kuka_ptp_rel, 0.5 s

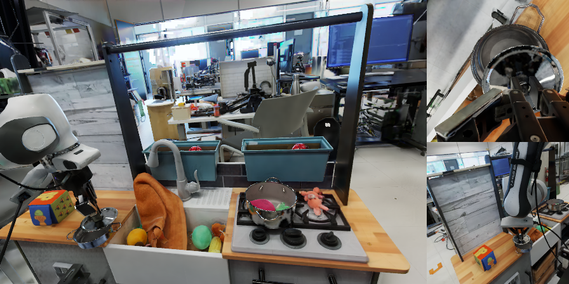R joints 21 51 -11 -111 9 164 58, 594 74 62, 6 -9 -99, 80 61 0, 18. Camera 188 -371 433, 91 19 -36, 17 -98 -10

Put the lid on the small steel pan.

PTP_REL {A1 0.32, A2 0.08, A3 -0.22, A4 -0.05, A5 0.66, A6 0.07, A7 -0.45}
GRIP(0.1)
